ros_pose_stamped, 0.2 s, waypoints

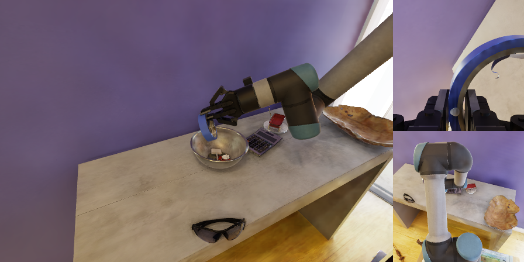R 580 485 186, 55 71 -44, -38 -25 -89, 11. Camera 138 768 477, 73 -40 -56, -49 -87 -1
pose: {position: {x: 0.5801, y: 0.4846, z: 0.1859}, orientation: {x: -0.779, y: 0.335, z: -0.135, w: 0.512}}
gripper: {position: 0.0112}

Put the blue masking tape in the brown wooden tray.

pose: {position: {x: 0.5766, y: 0.4728, z: 0.2123}, orientation: {x: -0.778, y: 0.413, z: -0.121, w: 0.458}}
gripper: {position: 0.0002}
